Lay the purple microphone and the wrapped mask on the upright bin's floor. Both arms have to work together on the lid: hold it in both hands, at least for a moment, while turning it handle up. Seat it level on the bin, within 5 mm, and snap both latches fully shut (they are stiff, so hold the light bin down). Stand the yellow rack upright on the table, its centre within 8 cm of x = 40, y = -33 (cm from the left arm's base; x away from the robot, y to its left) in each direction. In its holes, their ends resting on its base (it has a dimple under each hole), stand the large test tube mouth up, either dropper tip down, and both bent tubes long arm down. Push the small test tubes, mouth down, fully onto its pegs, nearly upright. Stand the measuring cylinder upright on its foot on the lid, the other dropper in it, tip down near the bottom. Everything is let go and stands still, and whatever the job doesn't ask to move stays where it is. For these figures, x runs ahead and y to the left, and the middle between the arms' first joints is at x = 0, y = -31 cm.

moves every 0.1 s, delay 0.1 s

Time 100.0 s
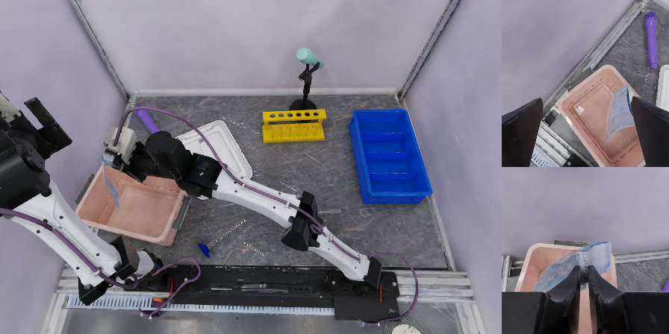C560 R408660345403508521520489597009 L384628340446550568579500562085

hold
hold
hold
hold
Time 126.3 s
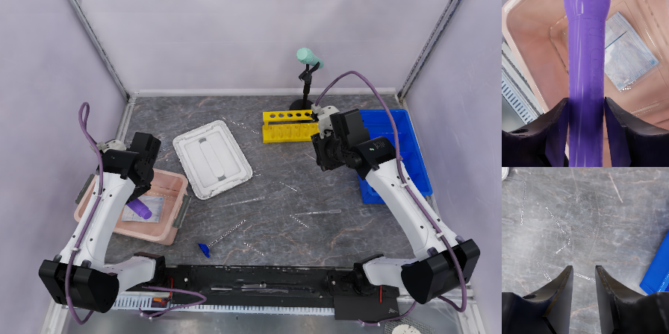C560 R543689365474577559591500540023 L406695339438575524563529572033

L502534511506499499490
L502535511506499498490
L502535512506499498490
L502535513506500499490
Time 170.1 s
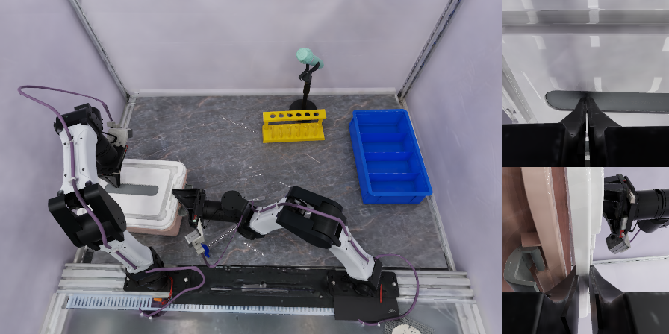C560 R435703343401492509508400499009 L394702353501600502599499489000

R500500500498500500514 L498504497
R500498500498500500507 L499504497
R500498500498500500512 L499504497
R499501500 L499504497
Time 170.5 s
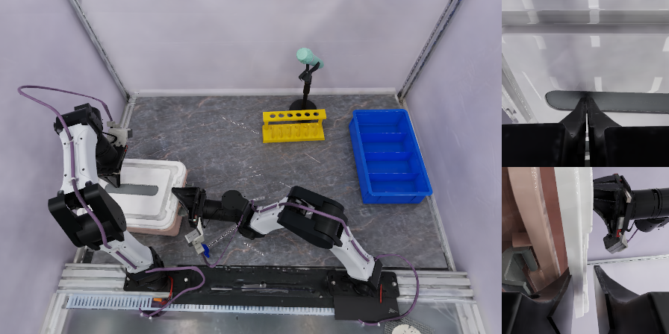C560 R435702343401491509509400500019 L394702353501600502599499489000

R500500500499500499506 L499504497
R500502500 L499504497
R504503500 L499504497
R507503500 L499504497
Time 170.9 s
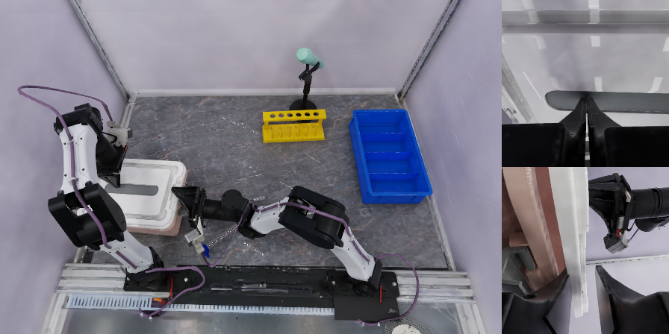C560 R435701343401492509509400501023 L394702353501600502599499489000

R512503500 L499504497
R514502500 L499504496
R519502499 L499504496
R523502500 L499503497
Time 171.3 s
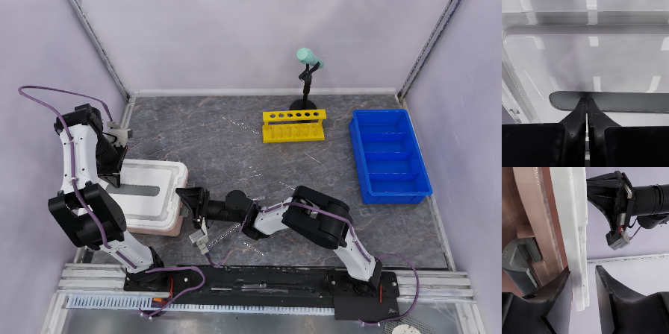C560 R439702342401493508507400503024 L394702352501600502599499489000

R526501500 L499503497
R524498501503501502500 L499502496
R519491500504500504500 L500498496
R513489499504500504500 L500497493
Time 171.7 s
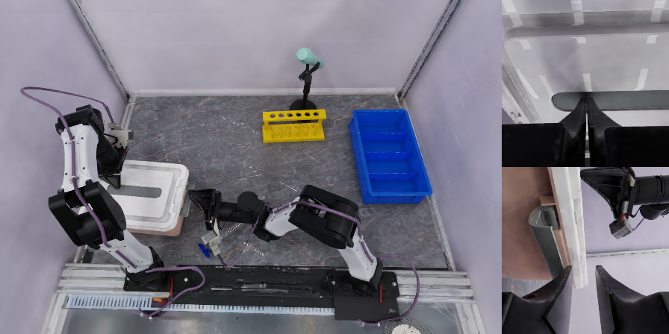C560 R447705342401496509504400505024 L394704352501600500599499489000

R509488499504499505500 L500497490
R505485499505500505500 L500497488
R502483499505500506500 L500497485
R500483500505500506500 L500497486
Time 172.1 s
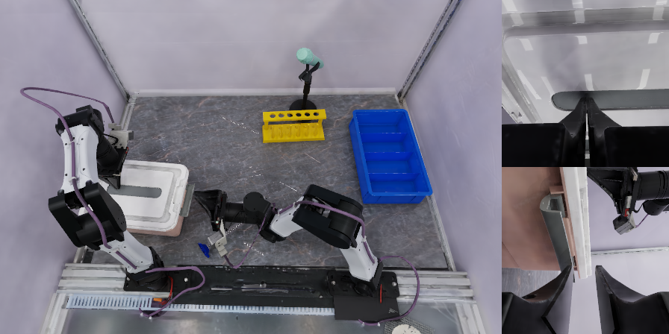C560 R451707342400497509503400506024 L394703352500600501599500487000

R499484500505500506500 L499497486
R499485500505500505500 L499497487
R499486500505500505500 L499497486
R498487500505500504500 L500497486
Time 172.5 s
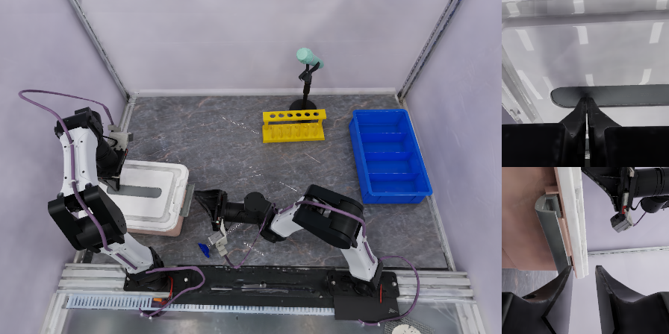C560 R451705342401496509505400505024 L394703350500600501599500487000

R498489500504500503500 L500497487
R498492501504500502500 L500497489
R498494501503500501500 L500497490
R498495501 L501497491
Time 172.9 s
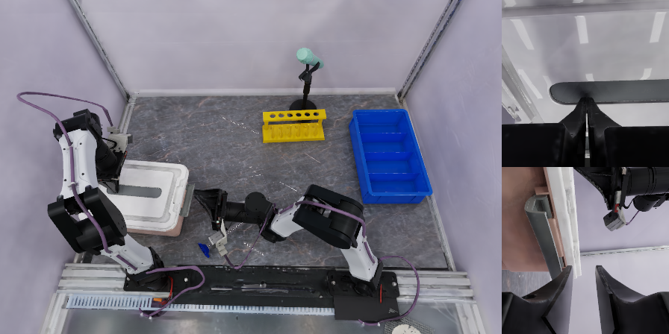C560 R451703342401493509507400503024 L394703349500600501599500487000

R498497501 L501497491
R498497501 L501497492
L501497492
L501497492
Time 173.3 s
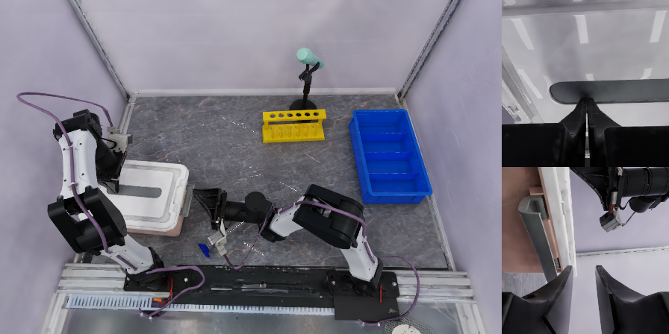C560 R450702342401492509508400501024 L394703349500600501599500487000

L501497492
R500502500 L501497492
R500502500 L501497492
R500502500 L501497492
R500502500 L501497492
R500502500 L501497492
R500502500 L501497492
R500502500 L500497492
L501497492
L501496492
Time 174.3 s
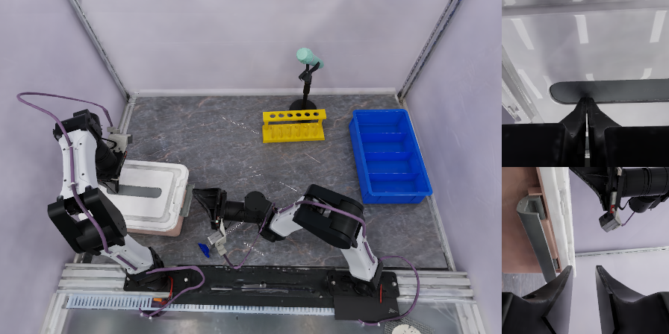C560 R450702342401492509508400501024 L394703349500600501599500487000

L501497492
L501497492
L501497492
R502504498 L501494492
R503507497500501498500 L502491492
R505516494501502497487 L510488493
R508526492501503495487 L517486495
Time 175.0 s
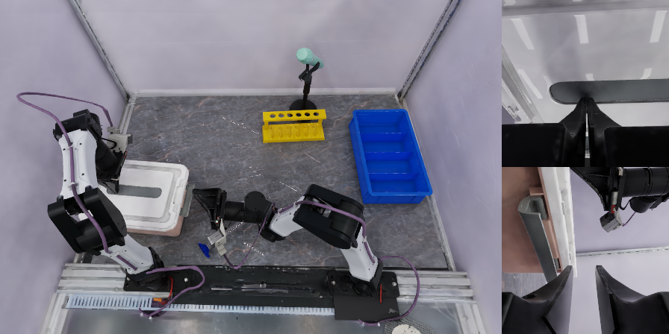C560 R450702342401492509508400501022 L394703349500600501599500487000

R508538493501503495486 L531487497
R506545493502503496495 L542488501
R498544495502502498491 L547489502502497500500
R493546497501502497500 L547490501502495500500
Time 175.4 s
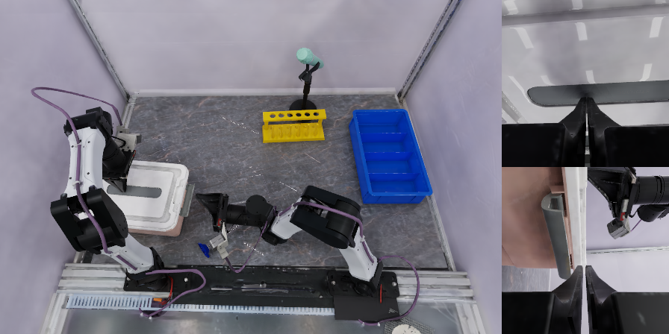C560 R451708341401495510505400500003 L401703350501600498599499484000

R484533498 L537494497502493500500
R476516500 L527498497502493500500
R476506500 L515503496502493500500
R482510500 L509507497502494499500
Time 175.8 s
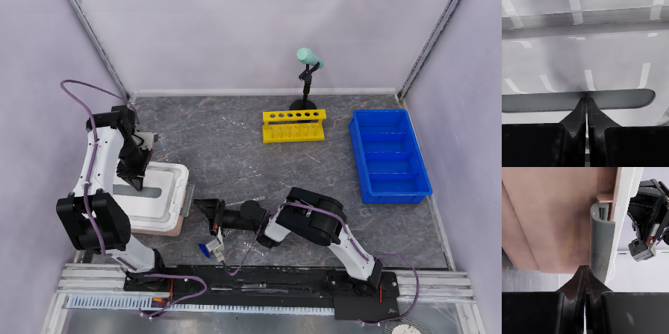C560 R447715341401496511504400500000 L411704350499600498599501485000

R490514498 L508508497501496498500
R491510496 L508510498500497497500
R493504495 L508510498499497497500
R495499495 L508510498498497497500
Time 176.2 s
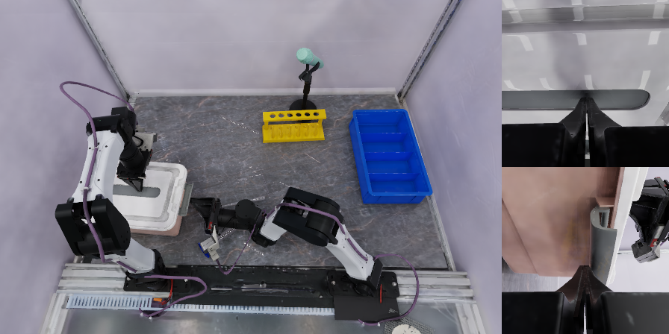C560 R445716342401497512503400500000 L411704350497600502599503487000

R495494495 L508510498497497496500
R496488495 L508510498497497496500
R498484496 L508510497497497496500
R499481497 L508510497497497496500
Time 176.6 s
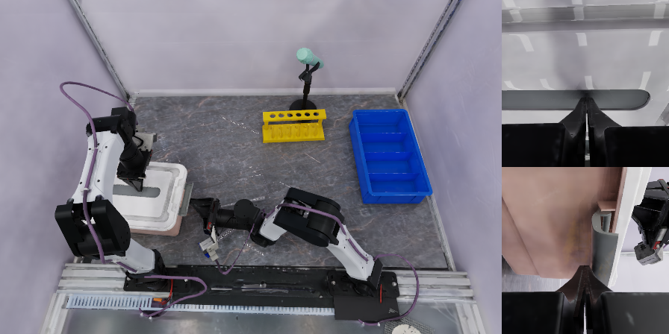C560 R444716342401499511501400501000 L411703350497600502599503487000

R500478496502500503500 L508510497497497496500
R502475496503500504500 L508510498497498496500
R502472496503500505500 L508510498497497496500
R503469496504500506500 L508510498497497496500
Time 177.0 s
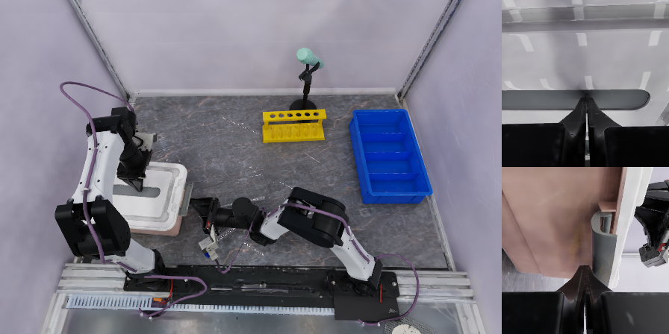C560 R444716342401504511497400503000 L411703350497600502599503487000

R503469496504500507500 L508510497497497496500
R502467496505500508500 L508510498497497496500
R500466497505500509500 L508510498497497496500
R498465497505500510500 L508510498497497496500
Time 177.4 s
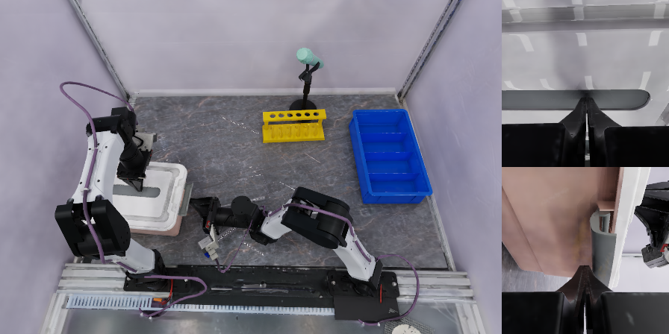C560 R444716342401507512494400504000 L411703350497600502599503487000

R497464497505500510500 L508510498497497496500
R496464497506500510500 L508510497497498496500
R495463497506500511500 L508510497497497496500
R495463497506500511500 L508510498497497496500
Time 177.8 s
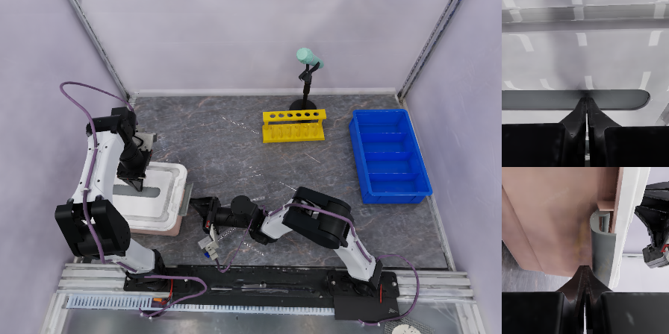C560 R444716342401508512493400505000 L411703350497600502599503487000

R495463497506500511500 L508510498497497496500
R495463497506500511500 L508510498497497496500
R495463497506500511500 L508510497497498496500
R495463497506500511500 L508510498497498496500
R496464497506500511500 L508510498497498496500
R496464497506499511500 L508510497497497496500
R496465498506499511500 L508510497497497496500
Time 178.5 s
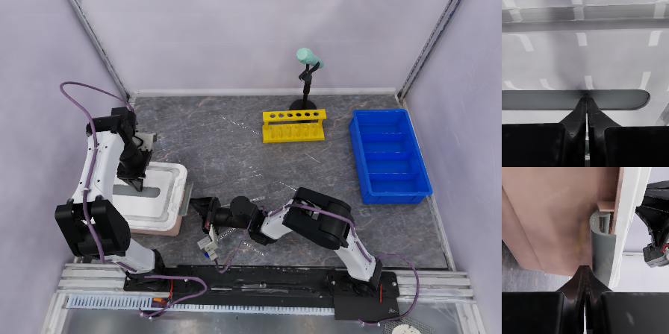C560 R444716342401508513493400505000 L411703350497600502599503487000

R496465498506499511500 L508510497497497496500
R497469498505499510500 L508510498497498496500
R499480498503499507500 L509510498497498496500
R502510499 L509510498497498496500
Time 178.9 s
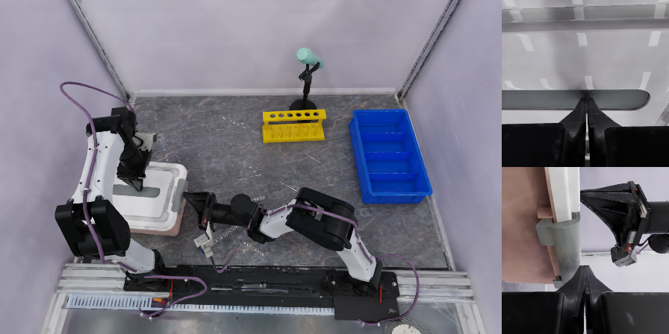C560 R442699341401490512509400496000 L411703350497600502599504487000

R502552502493500486500 L509510498497498496500
R500570504491500481500 L509510498497498496500
R500568505491500481500 L509510498497498496500
R500561505492501483500 L509510498497498496500
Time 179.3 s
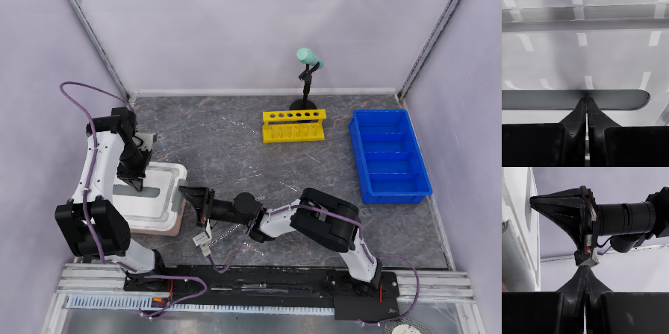C560 R443693340402483510516402493000 L411703350497600502599504487000

R500542504494501487500 L509510498497498496500
R500521503496501492500 L509510498497498496500
R500507503498501496500 L509510498497498496500
R500502503 L509510498497498496500
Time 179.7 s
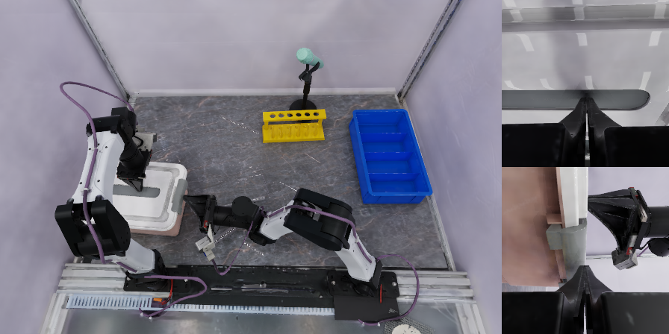C560 R443706340401496511504400498000 L411703350497600502599504487000

R500498503 L509510498497498496500
R500495502 L508510498497498496500
R500493501 L509510498497498496500
R500493501 L509510498497498496500
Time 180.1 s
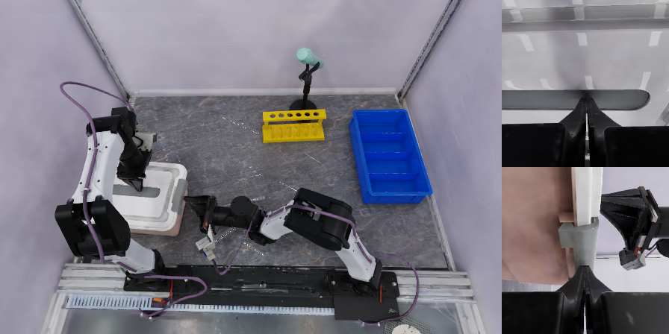C560 R443708340401499511501400499000 L411703350497600502599504487000

R500493501 L509510498497498496500
R503493500 L507505498497498496500
R506493500 L506501498497498496500
R510485499 L502492498497498496500
R513477499 L498482498497498496500
R510461498500500503500 L485479499497498498514
R506451498499499503500 L473475501500498500506
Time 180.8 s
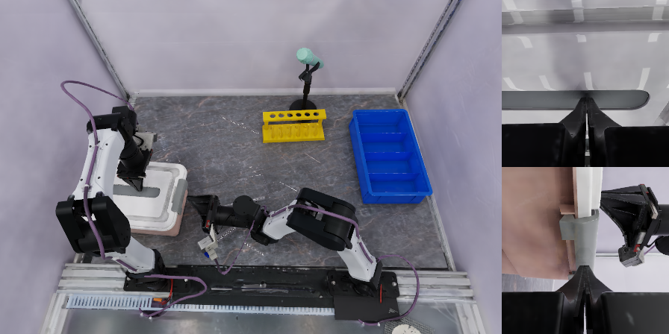C560 R445706341401499512501400500000 L411703350497600499599503487000

R500460498493499501500 L461478499500498502507
R495473499488499498500 L456483498500500503500
R492486501488499497500 L465487498499501503500
R489494501484499497500 L464488499499502504505
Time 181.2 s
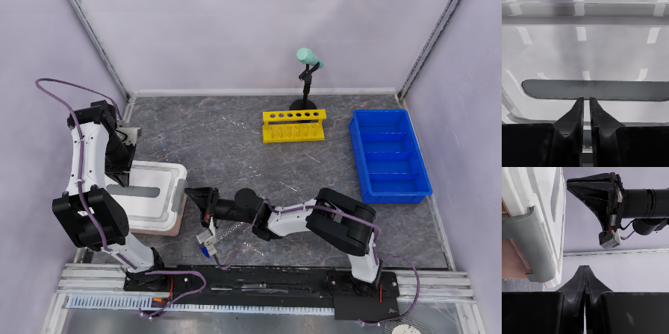C560 R446694341401498512503400504000 L400700352496600499600503491005

R488497500480499497500 L462486500500502505505
R490495500482499498500 L466486500500502505500
R489492500480500498500 L461486500500501506500
R488492500478500498500 L460487500500502506500
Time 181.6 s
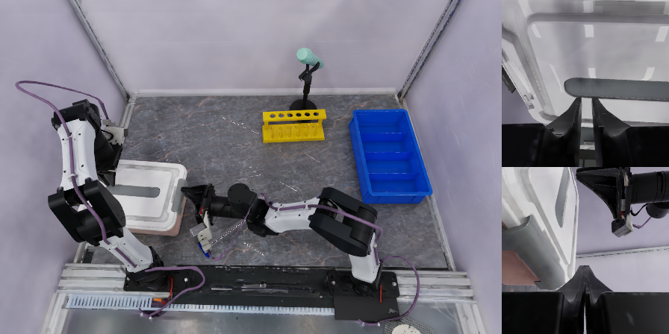C560 R443695342401503512499402520000 L389700352493600497599507491009

R489491500481500499500 L465487501501501505500
R489489501480501499500 L461487500500501506505
R489492500478501498500 L459486501501501506505
R490493500481501498500 L465486502501501506500
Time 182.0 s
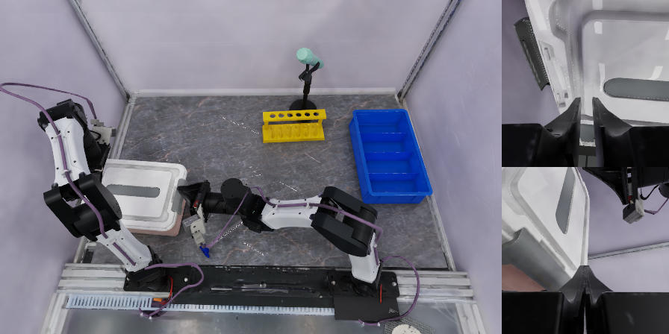C560 R440695343401508511497407538000 L379699353489599496599511491012

R488493500479502498500 L464490500501501505500
R487497500477502498500 L466493500501501505500
R485498501473503497500 L468498502501501504500
R483500500471503496500 L471502503502501504500
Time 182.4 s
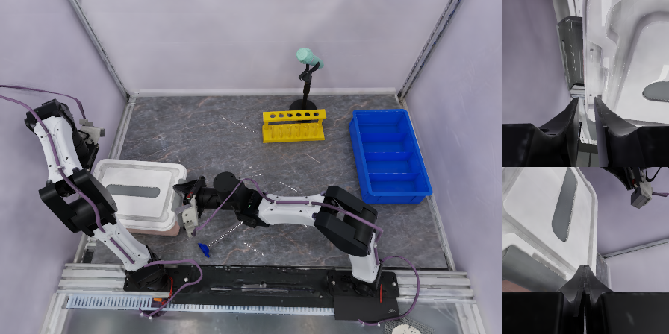C560 R437692343401511512497416555000 L369700353486599494599513490014

R483507501469503495500 L479502503502501503500
R483515500468503493500 L485499504503501503500
R483520500468504492500 L490496502503500503500
R483520499468504491500 L493495501502500502500
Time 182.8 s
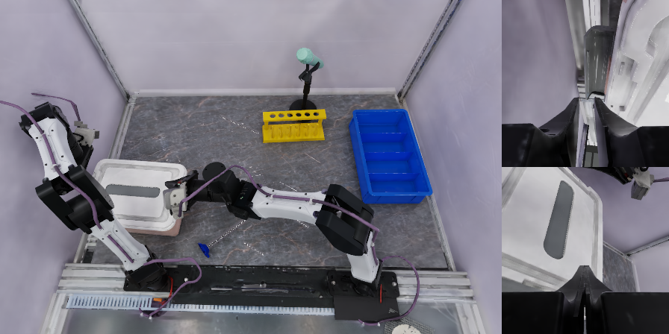C560 R432689344402514511499433574000 L363702354485599494598515489014

R483517500468505492500 L495494499
R484515500468505493500 L496494498
R484515500468506493500 L497494498
R485517499468506492500 L497494498
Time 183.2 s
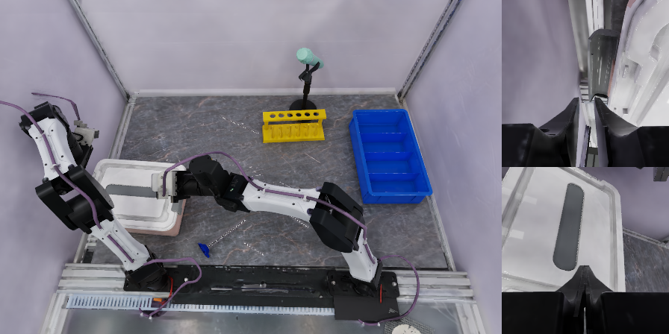C560 R428690345403521511500456590000 L363703355484599495598515489014

R485516500469506492500 L497494498
R486516501469507492500 L498494499
R488519501472506493500 L499494500
R490522500476506493500 L500495500
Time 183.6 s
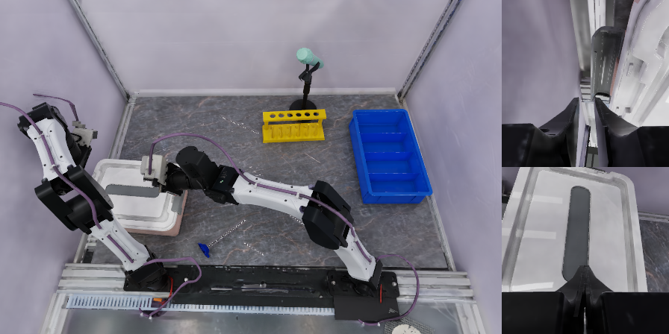C560 R423690345405528510505482598000 L362702354484599495598516490014

R494528499483504494500 L500496500
R496531498488502495500 L500497500
R498530499493501497500 L500498500
R499529499496500498500 L500498500
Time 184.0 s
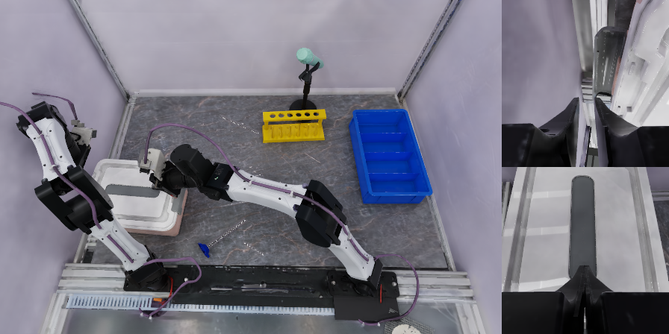C560 R421694346406533510509497600000 L361702355483598496598517490014

R501530499
R501528500
R501522500
R500516500
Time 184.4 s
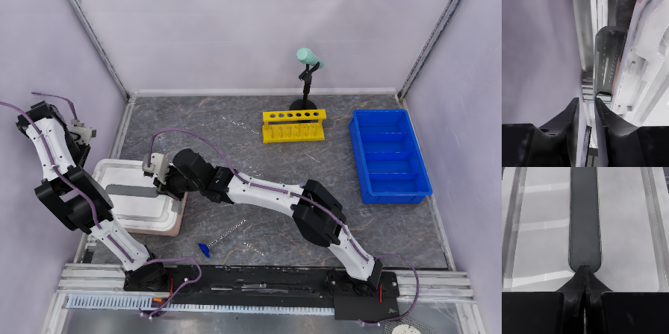C560 R423701345407536510510500599000 L361701355483598496598517490014

R502518499
R504520498
R506523497499499497500
R508525496498499496500
